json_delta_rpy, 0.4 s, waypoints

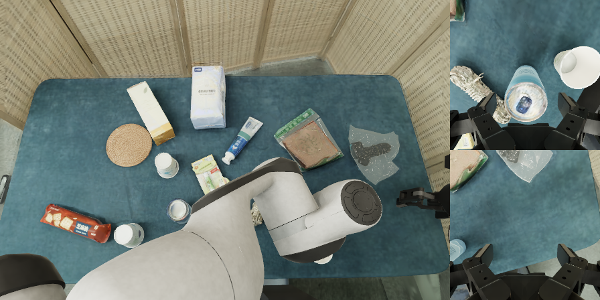R 298 -506 240, 0 1 -100, -32 -95 -1, 85. L 284 -250 141, -1 0 -100, -93 -37 0, 80. Camera 230 -35 876, 33 -2 -94, -3 -100 2

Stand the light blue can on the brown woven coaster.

{"right": {"position": {"x": -0.3, "y": 0.1, "z": -0.2}, "rotation": {"roll": 0.0, "pitch": 0.0, "yaw": 0.1}}, "left": {"position": {"x": 1.1, "y": -0.4, "z": -26.4}, "rotation": {"roll": -0.2, "pitch": -0.5, "yaw": 0.0}}}
